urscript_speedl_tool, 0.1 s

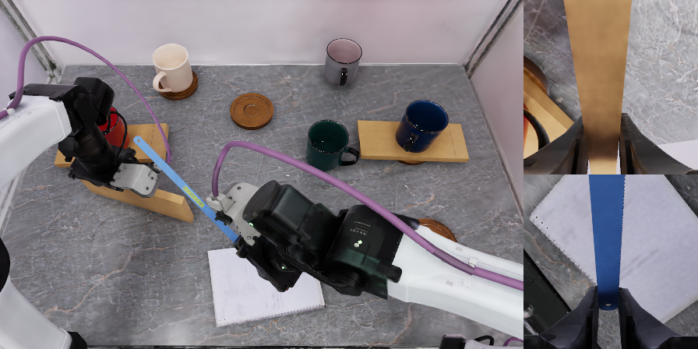R 1 576 152, -50 84 22, 56 12 82, 12. L -325 633 347, -2 100 2, -31 1 -95, 16. Camera 718, 0 87 49, 100 1 0

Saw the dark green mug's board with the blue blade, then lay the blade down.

speedl(in_tool([-0.171, 0.085, 0.066, 0.09, -0.78, -1.30]), a=5) # right
rq_move(255) # right
speedl(in_tool([0.000, 0.000, 0.000, 0.00, 0.00, 0.00]), a=5) # left
rq_move(255) # left
